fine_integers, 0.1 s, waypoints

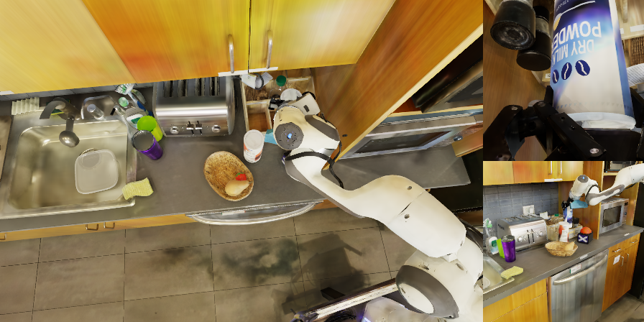R 830 110 247, 59 -39 -71, 55 84 -1, 70. Camera 435 425 1095, 28 -9 -96, -33 -95 -1
83032,11016,24717,6746,22852,-2843,7012

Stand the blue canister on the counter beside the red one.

83013,10951,25285,6790,22732,-2805,2946
